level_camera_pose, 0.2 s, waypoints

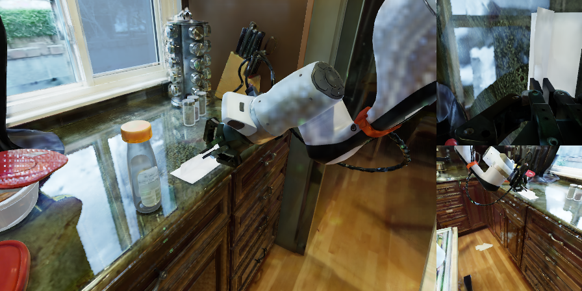R -27 318 549, -60 66 46, 53 75 -40, 9. Camera 365, 1 47 88, 100 -1 0
R493580387440566546553575460009

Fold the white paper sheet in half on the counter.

R494579387440566546553576461000
